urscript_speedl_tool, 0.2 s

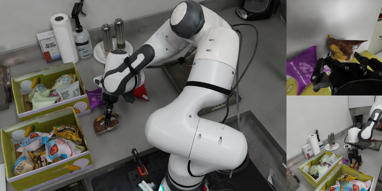R -182 1065 751, -22 91 -34, 10 -33 -94, 87. Camera 1103, -1 76 65, 100 1 0

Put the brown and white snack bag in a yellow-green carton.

speedl(in_tool([0.042, 0.005, -0.004, -0.12, 0.19, -0.56]), a=5)
rq_move(1)
